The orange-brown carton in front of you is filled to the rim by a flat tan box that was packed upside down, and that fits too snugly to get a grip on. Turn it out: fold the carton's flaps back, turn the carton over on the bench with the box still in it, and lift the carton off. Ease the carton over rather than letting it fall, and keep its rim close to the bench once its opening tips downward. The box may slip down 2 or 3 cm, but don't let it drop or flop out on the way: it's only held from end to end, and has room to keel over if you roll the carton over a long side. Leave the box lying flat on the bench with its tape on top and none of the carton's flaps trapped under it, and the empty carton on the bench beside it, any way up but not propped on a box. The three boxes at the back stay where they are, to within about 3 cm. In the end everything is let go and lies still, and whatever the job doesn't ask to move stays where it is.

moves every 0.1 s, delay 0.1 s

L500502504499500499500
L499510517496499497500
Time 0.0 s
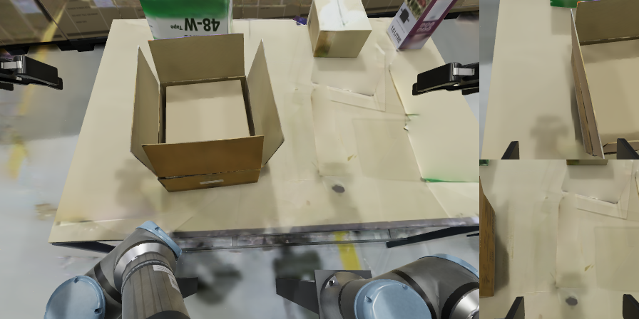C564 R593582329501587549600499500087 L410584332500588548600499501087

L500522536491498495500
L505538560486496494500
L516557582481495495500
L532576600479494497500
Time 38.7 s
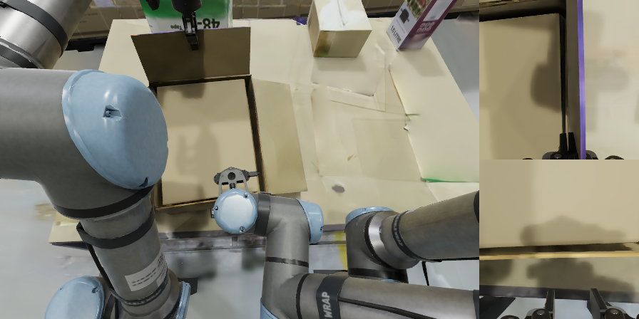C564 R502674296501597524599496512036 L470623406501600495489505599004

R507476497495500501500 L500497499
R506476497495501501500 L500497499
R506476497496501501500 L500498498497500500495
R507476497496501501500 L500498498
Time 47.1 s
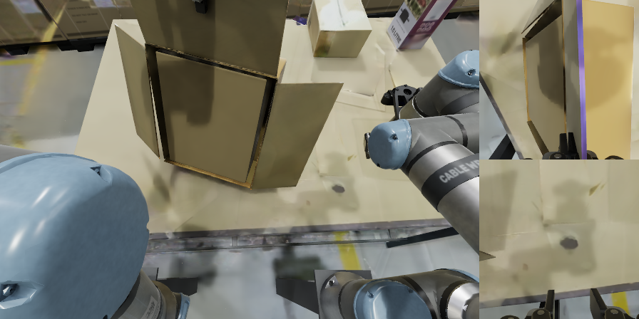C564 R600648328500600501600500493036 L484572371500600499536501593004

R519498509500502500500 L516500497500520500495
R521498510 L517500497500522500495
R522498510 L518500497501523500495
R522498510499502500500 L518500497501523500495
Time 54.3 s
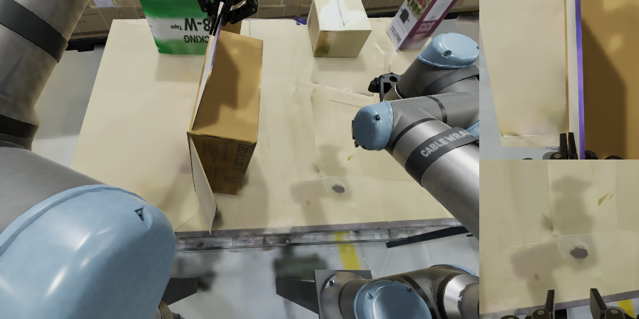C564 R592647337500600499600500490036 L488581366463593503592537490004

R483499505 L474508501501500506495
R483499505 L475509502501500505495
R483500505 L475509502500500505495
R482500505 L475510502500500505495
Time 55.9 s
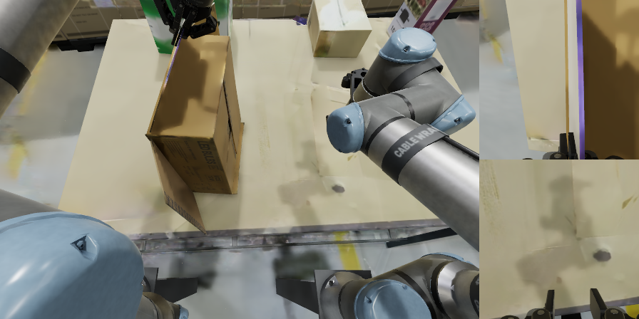C564 R576648341500600499600500490036 L465589369452588505587548491005

R482499505 L475504501
R482499505 L475504502499500498495
R482500505 L474503502
R482500505 L474503502499500497495
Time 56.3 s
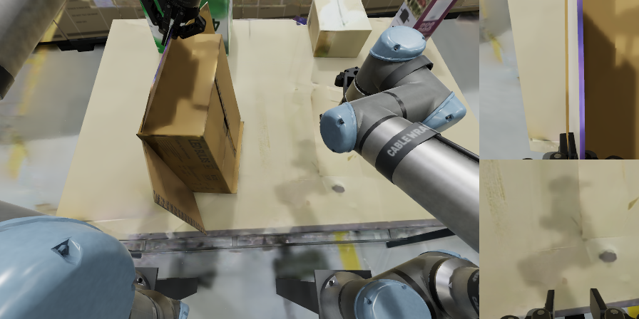C564 R572648342500600499600500490036 L460589369453588505588547491004

R482500504 L474503501
R482500504 L474504501
R482500504 L474504501500500498495
R482500505 L474504501500500498495
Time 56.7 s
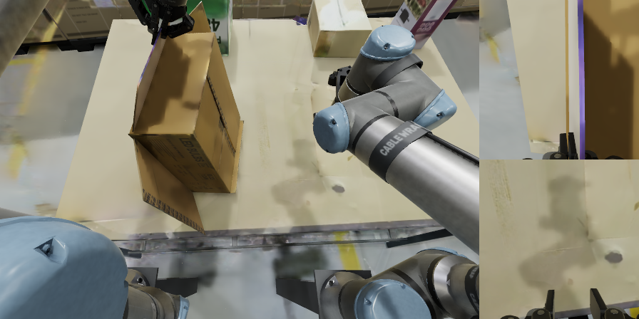C564 R568648342500600499600500490036 L455590370455589505589545491005

R482500505 L474504501500500497495
R482500505 L474504501
R482500505 L474504501
R482500504 L474504501499500498495
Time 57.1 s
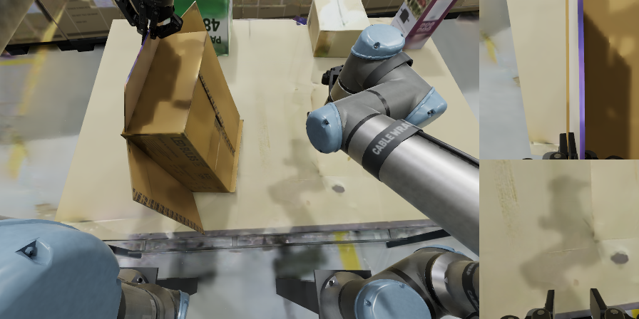C564 R564648343500600499600500490036 L449591370457590505590543491005

R482500504 L474504501499500498495
R482500504 L474504501499500497495
R482500505 L475505501
R482500505 L475505501
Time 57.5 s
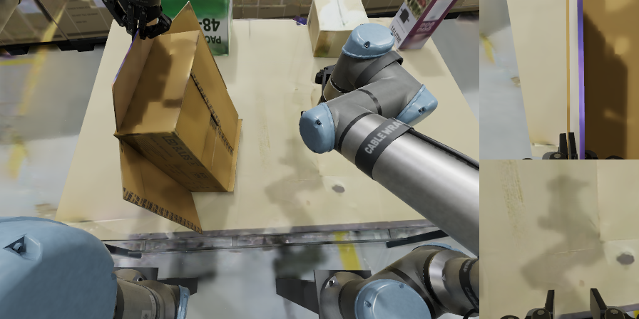C564 R560649344500600499600500490036 L442592371459591504591541490005

R482500505 L475506501500499497495
R482500505 L474506501
R482500504 L474506501500499497495
R482500504 L475506501
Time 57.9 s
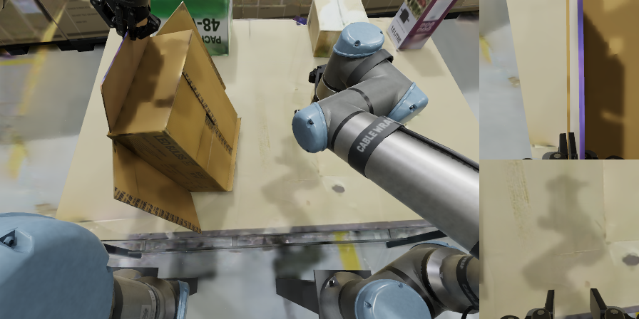C564 R556649345500600499600499490036 L437593371461592504592539491005

R482500504 L475506501499500497495
R481500504 L475506501499500497495
R481501505 L475507501499500497495
R481501505 L474507501499500497495
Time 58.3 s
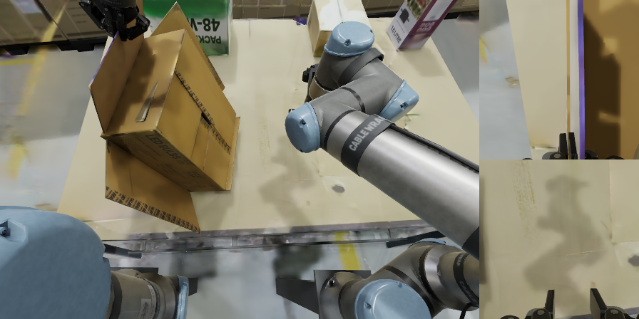C564 R552649346500600499600499490036 L432594372463593504592537491005

R482501505 L475507501499500497495
R482501505 L475508501500500496495
R482501504 L476508501500500496495
R482501504 L476508501500500496495
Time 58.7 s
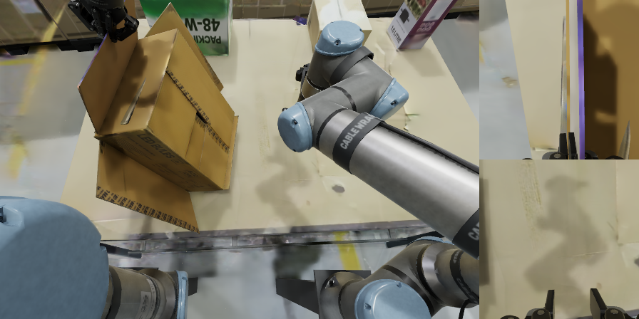C564 R548650348500600499600499490036 L425596373466594503594534491005

R481501504 L476508501499500496495
R482500504 L476508501499500496495
R482501504 L476509501499500496495
R482501504 L476509500499500496495
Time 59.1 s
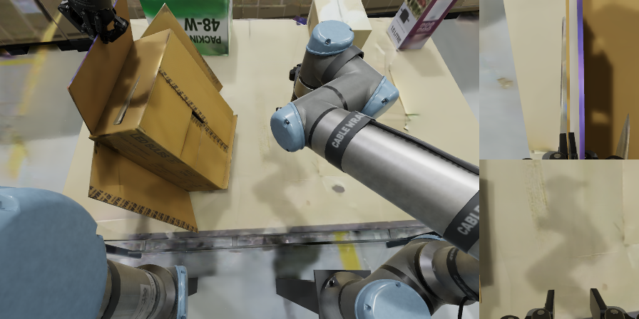C564 R544650348500600500600499490036 L420597373469595503595531490005

R481501505 L476510500499500496495
R481501505 L476510500499500496495
R481501505 L476510500499500496495
R482501504 L476510501499500496495
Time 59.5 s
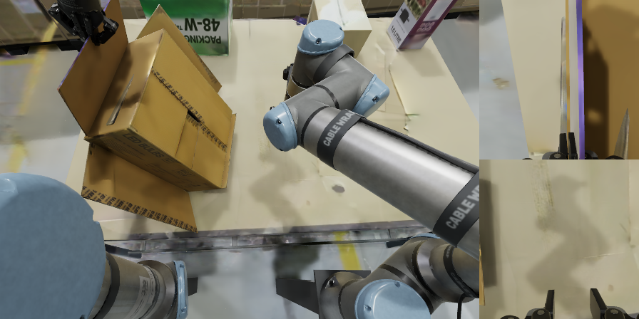C564 R540650349501600500600499490036 L415599374472596503596528490005

R482501504 L476511501500500496495
R482501504 L476511501500500496495
R481501504 L476512501500500496495
R481501504 L477512501499500496495
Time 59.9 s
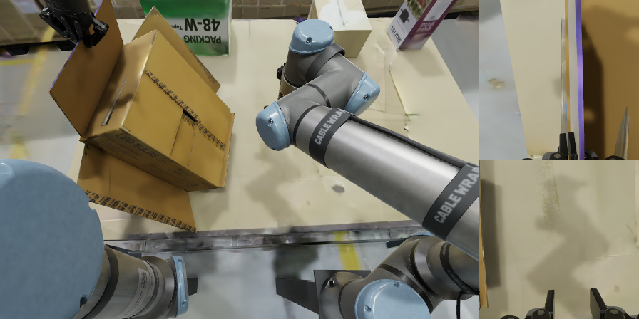C564 R536651350501600500600499490036 L409601374476597503597524490005

R481502504 L477512501499499496495
R482502504 L477512501499499496495
R482502504 L477513501499499496495
R482502504 L477513501499500496495
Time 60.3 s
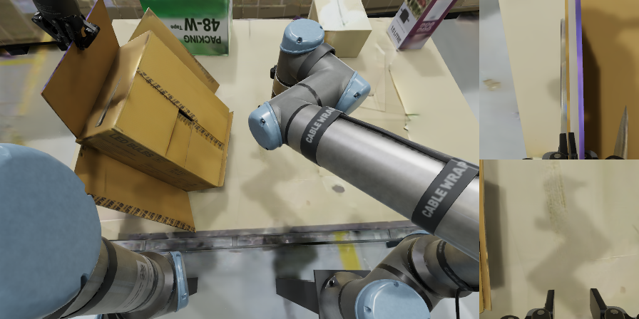C564 R532651351501600500600499490036 L404603375479598502597521490005

R482502504 L477513501499500496495
R481502504 L478513501499500496495
R481502505 L478514501499500496495
R481502505 L478514501499500496495
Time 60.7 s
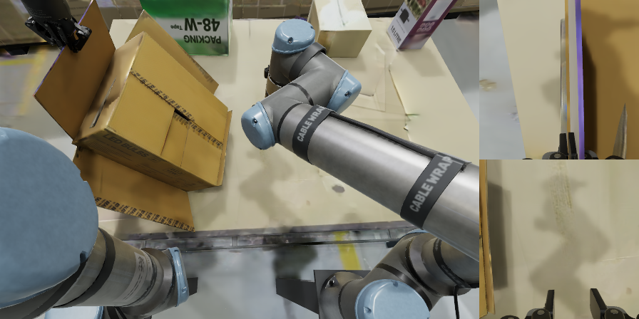C564 R528652352501600500600499490036 L399606375482598502598518490005

R481502505 L478514501499500496495
R482502504 L478514501499500496495
R482502504 L478515501499500496495
R482502504 L478515501499500496495
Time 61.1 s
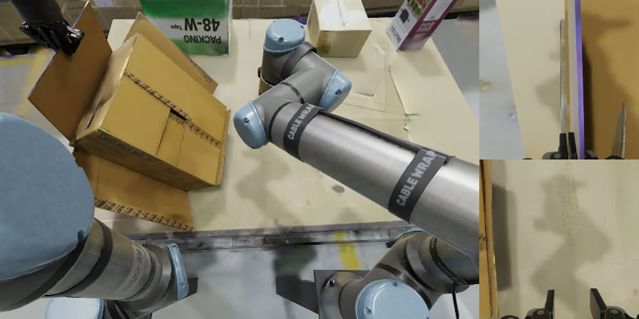C564 R524653353501600500600499490036 L393609376486599501598514490005

R481502504 L478515501500500496495
R481502504 L478516500500500496495
R481503504 L479515500500500496495
R482503504 L479516501499500496495
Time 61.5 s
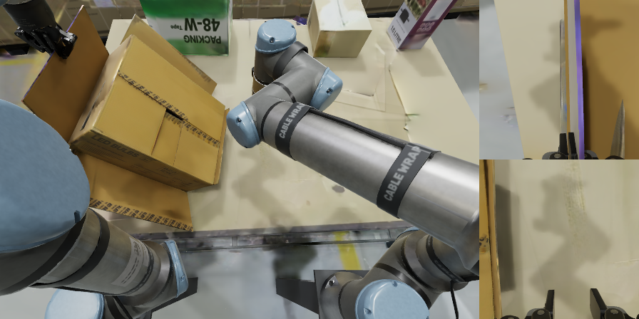C564 R520653354501600500600499490036 L389612376489599501599511490005

R482503504 L479516501499500496495
R482503504 L479516501499500496495
R481503504 L479516501499500495495
R481503504 L480515501499500496495
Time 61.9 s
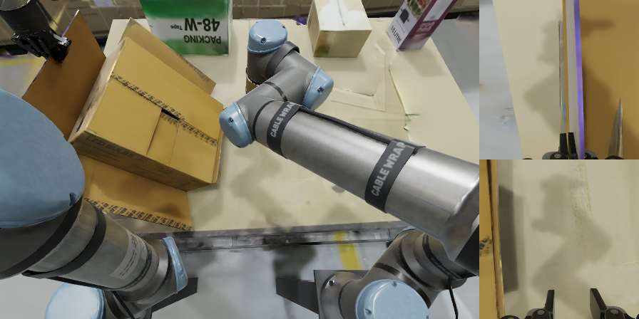C564 R516654355501600500600499490036 L384615377492600501599508490004

R481503504 L480516501500500496495
R481503504 L480516501500500496495
R481503504 L480516501500500496495
R481503504 L480517501500499496495
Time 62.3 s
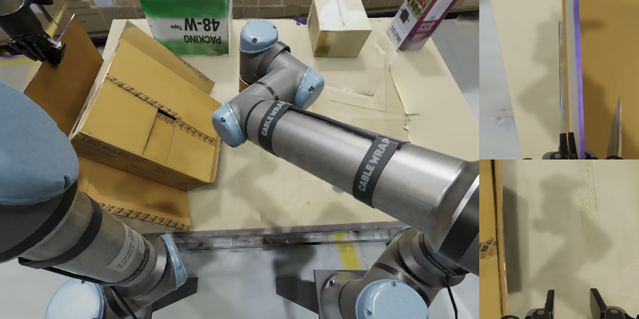C564 R512655356501600500600499490036 L379619377495600501599505490004

R482503504 L481518501499499496495
R482503504 L481518501499499496495
R482504504 L482519501499500497495
R482504504 L482519501499500497495
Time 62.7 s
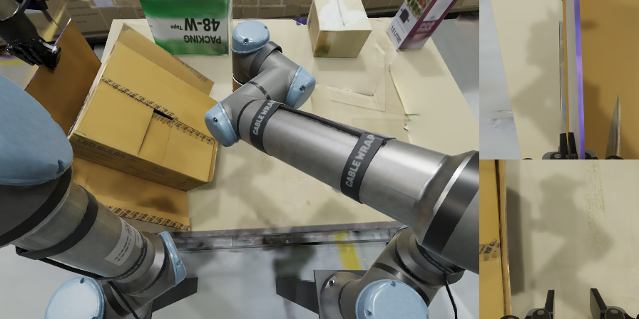C564 R508656357501600500600499490036 L374623378499600500600501490004

R481504504 L482519500
R481504504 L483519500500500497495
R481504504 L483519500
R481504504 L483520500
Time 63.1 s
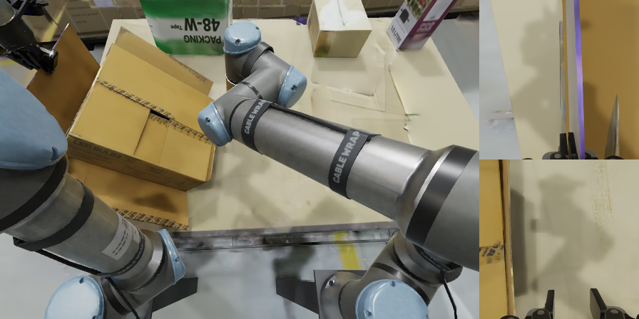C564 R504657358501600500600499490036 L370627378501600500599499490004

R482504504 L484521500500500497495
R481504504 L484521500
R482504504 L484521500
R482504504 L485521500499500498495
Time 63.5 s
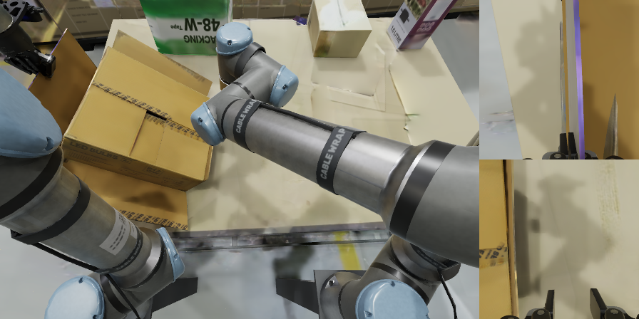C564 R500659359501600500600499490036 L366632379503600500599497490004

R482505504 L485522500
R481505504 L485522500499500498495
R481505504 L485523500
R481505504 L485522500499500497495
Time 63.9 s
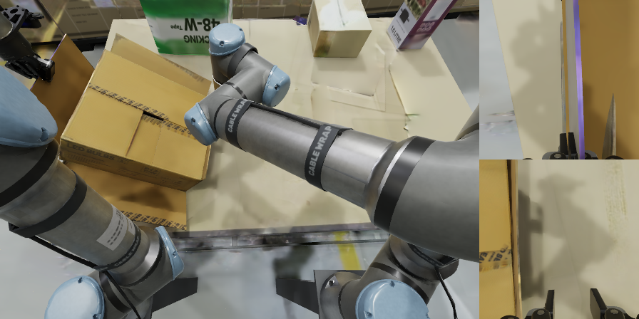C564 R496660360501600500600499490036 L363636379504600500599496490004

R481505503 L486523500
R481505503 L486523500
R481505503 L487523500500500497495
R481505504 L487523500
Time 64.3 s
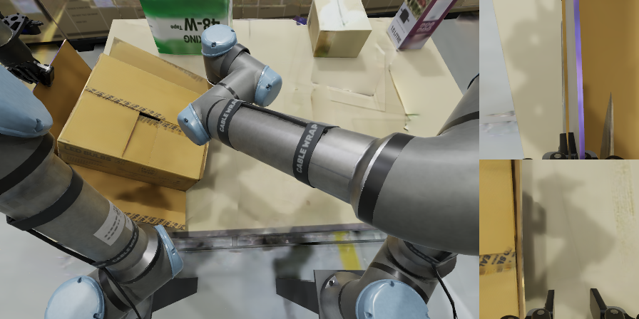C564 R492661361501600500600499490036 L360641379505600499599495490004

R482505504 L487523500
R482505504 L488523500500500498495
R482505504 L488523500499500498495
R481506504 L488523500
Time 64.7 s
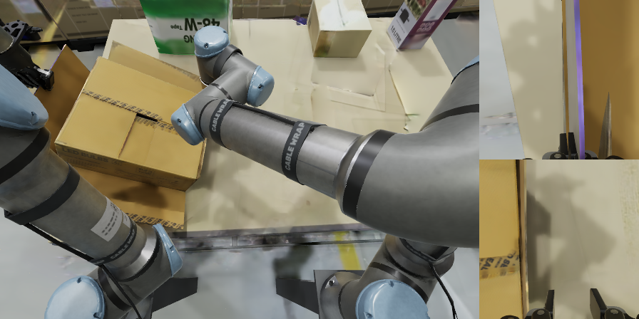C564 R488662362501600500600499490036 L357646380507600500599493490004

R481506504 L488524500499500497495
R481506504 L488523500
R481506504 L489523500
R482506503 L489523500500499497495
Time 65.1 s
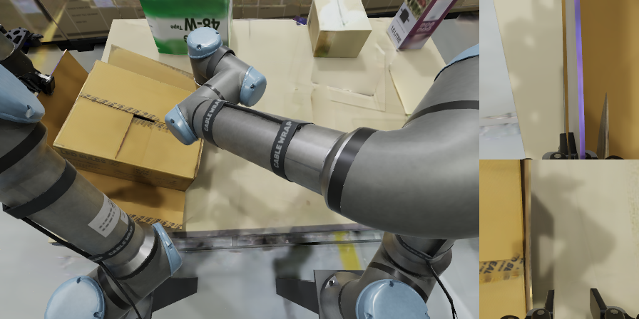C564 R484664363501600500600499490036 L354651380509600499599491490004

R482506503 L489524500
R482506503 L489524500
R482506504 L490524499500500498495
R481506504 L490525499499500497495
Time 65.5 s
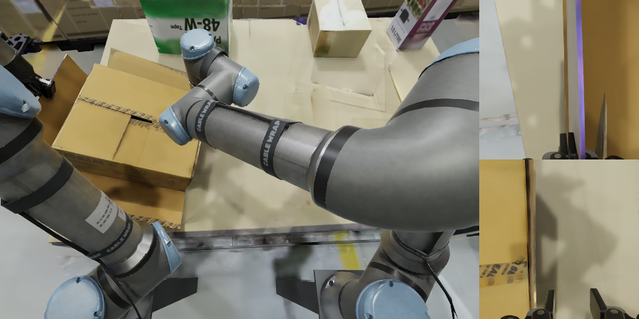C564 R480666364501600500600499490036 L351656380510599499599490490004

R481507504 L491525499
R481507504 L491525499
R481507503 L491525500500500497495
R481507503 L491524500
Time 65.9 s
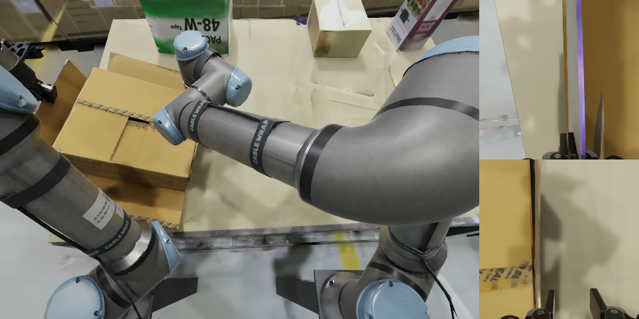C564 R476667365501600500600499490036 L349662380512599499599488490004

R482507503 L492524500
R482507503 L492525500500500498495
R482507504 L493525499
R481507504 L493526499499500497495
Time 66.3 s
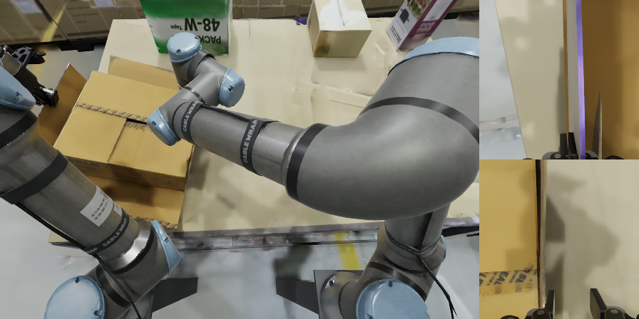C564 R472669366501600500600499490036 L347667381513599499599486490004

R481507504 L493526499
R481508503 L494526499499500497495
R482508503 L494525499
R482508503 L494525499
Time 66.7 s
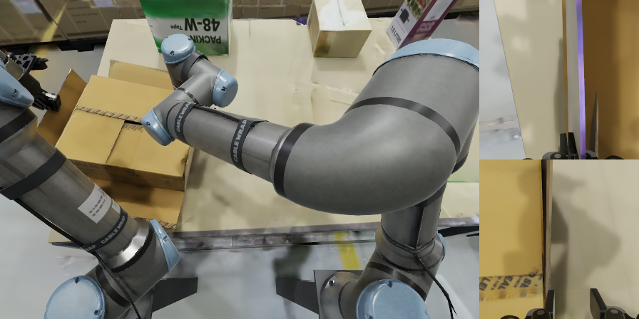C564 R468671367500600500600500490036 L345673381515599498598485490004

R483508503 L495524499500500498495
R483508503 L495523499
R486506502 L496520499
R487506502 L497519499500500498495
